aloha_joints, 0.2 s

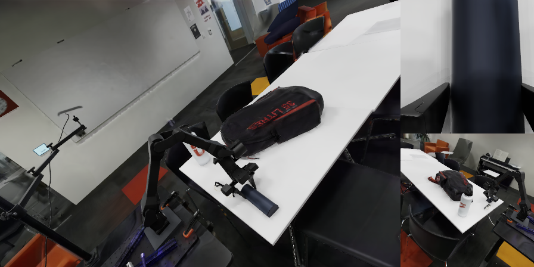R joints -15 132 73 -28 25 85, 349 -171 23, -8 -43 -90, -98 18 0, 53. Camera 69 -692 690, 36 82 -45, 67 -56 -48
[-0.264, 2.305, 1.266, -0.492, 0.442, 1.482, 0.62]

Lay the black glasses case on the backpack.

[-0.264, 2.305, 1.265, -0.491, 0.442, 1.482, 0.45]
